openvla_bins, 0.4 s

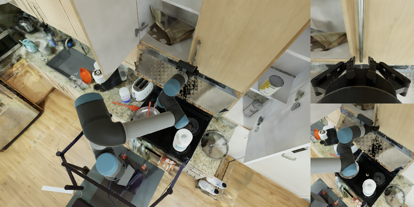R 218 -223 1028, 50 -53 69, 84 48 -25, 45. Camera 1825, 0 -46 -89

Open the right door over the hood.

128 128 128 128 129 128 50
